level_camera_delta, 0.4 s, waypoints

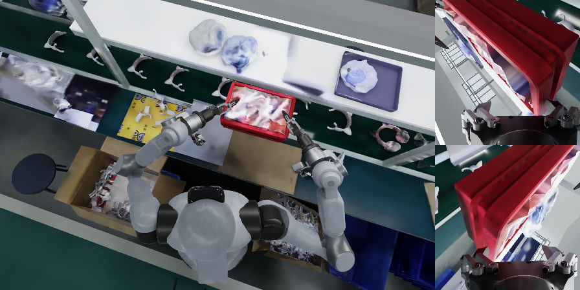R 297 843 415, -31 26 91, -61 -79 2, 90. L 69 847 484, 74 27 61, -54 79 30, 90. Camera 1312, 1 95 32, 100 -1 0

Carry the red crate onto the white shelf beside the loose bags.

R510408487503498499497 L538404481503508497500
